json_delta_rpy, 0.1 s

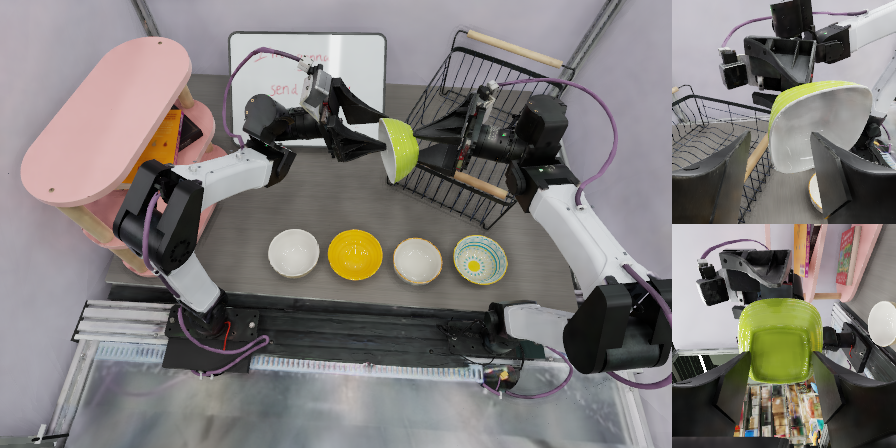R 264 -96 346, 30 95 -7, 3 -8 -100, 60. L 283 -24 351, -7 -96 26, -100 6 -4, 53. Camera -187 28 887, 46 2 -89, 6 -100 0

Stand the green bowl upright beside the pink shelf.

{"right": {"grip": 0.22}, "left": {"position": {"x": -0.1, "y": -3.0, "z": -0.2}, "grip": 0.63}}
